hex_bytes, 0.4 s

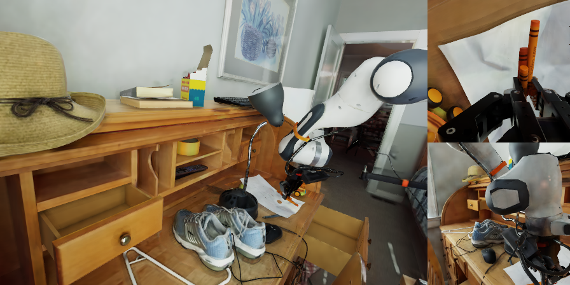R 387 459 858, -8 99 14, -88 0 -48, 15. Camera 669, 3 27 96, 99 -11 0

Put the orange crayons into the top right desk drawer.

C4E5CB75F8068947EFFFA
